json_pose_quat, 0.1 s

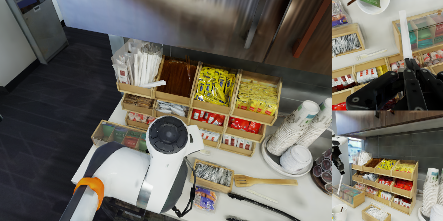R 447 134 322, 37 14 -92, 13 97 20, 5. Camera 128 22 947, 60 22 -77, 35 -94 1
{"arm": {"position": [0.447, 0.134, 0.322], "rotation": [0.181, 0.082, 0.976, 0.086], "gripper": 0.005}}

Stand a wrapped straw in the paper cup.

{"arm": {"position": [0.430, 0.128, 0.314], "rotation": [0.191, 0.030, 0.980, 0.042], "gripper": 0.000}}
